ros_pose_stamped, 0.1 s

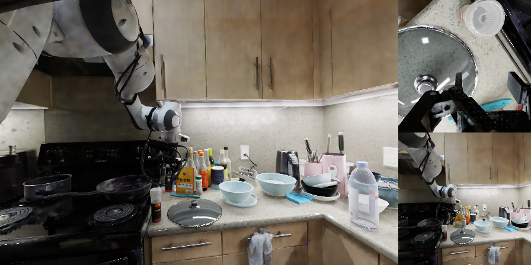R 646 133 183, 3 13 -99, 16 98 14, 59. Camera 2 -290 396, 93 37 -1, 37 -93 -3
pose: {position: {x: 0.6459, y: 0.1325, z: 0.1826}, orientation: {x: 0.083, y: 0.994, z: 0.068, w: 0.009}}
gripper: {position: 0.0594}

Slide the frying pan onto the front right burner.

pose: {position: {x: 0.6281, y: 0.1689, z: 0.1854}, orientation: {x: 0.110, y: 0.990, z: 0.084, w: 0.014}}
gripper: {position: 0.0597}
